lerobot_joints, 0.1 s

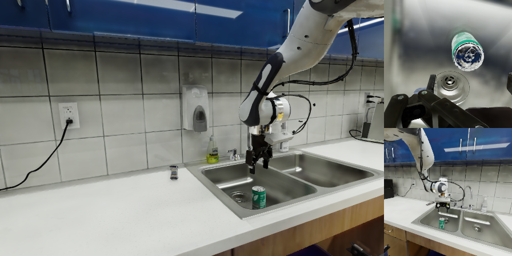R joints -14 25 1 -118 -2 145 -25, 585 -132 53, 3 -2 -100, -20 98 -2, 87. Camera -40 431 367, 92 -37 -14, -38 -92 -3
{"j1.pos": -13.9, "j2.pos": 25.0, "j3.pos": 1.3, "j4.pos": -118.4, "j5.pos": -2.4, "j6.pos": 145.2, "j7.pos": -24.6, "grip.pos": 100}

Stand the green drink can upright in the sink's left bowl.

{"j1.pos": -14.2, "j2.pos": 22.7, "j3.pos": 1.8, "j4.pos": -119.1, "j5.pos": -1.6, "j6.pos": 142.2, "j7.pos": -25.1, "grip.pos": 100}
